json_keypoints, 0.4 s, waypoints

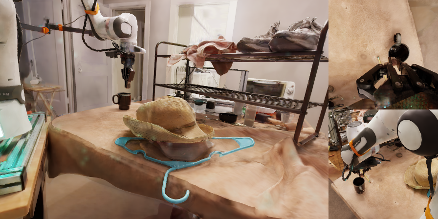R 460 269 138, 1 0 -100, -10 99 0, 20. Camera 188 -662 245, 47 85 -23, 88 -46 7
{"arm": {"points": [458.8, 268.5, 257.7, 462.1, 249.3, 137.7, 458.1, 288.6, 137.8]}}

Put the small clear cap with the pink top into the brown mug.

{"arm": {"points": [454.8, 285.8, 251.7, 455.9, 276.3, 131.6, 453.9, 296.2, 131.7]}}
